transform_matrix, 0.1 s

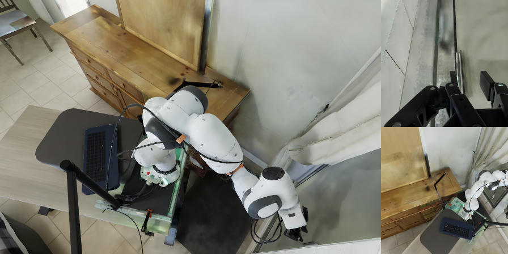R -228 -616 167, -33 -56 -76, 87 -50 -1, 36. Camera -402 -213 1071, 53 11 -84, 20 -98 0
matrix: 0.377 0.866 -0.328 -0.228 0.662 -0.500 -0.559 -0.616 -0.648 -0.006 -0.762 0.167; gripper: 0.036

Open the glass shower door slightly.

matrix: 0.379 0.867 -0.324 -0.240 0.664 -0.499 -0.556 -0.638 -0.644 -0.004 -0.765 0.144
